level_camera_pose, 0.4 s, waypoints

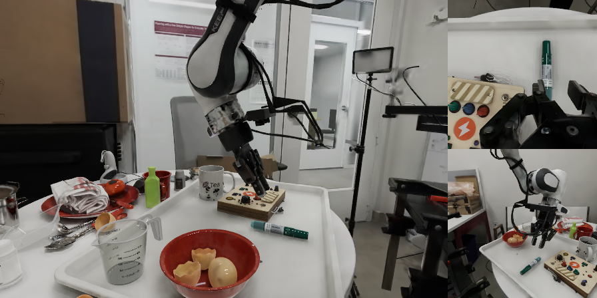R 94 198 559, 47 87 -17, -37 1 -93, 34. Camera 306, 0 18 98, 100 -2 0
R523549390547587483463501407034

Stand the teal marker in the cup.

R522552390547587482464500407034
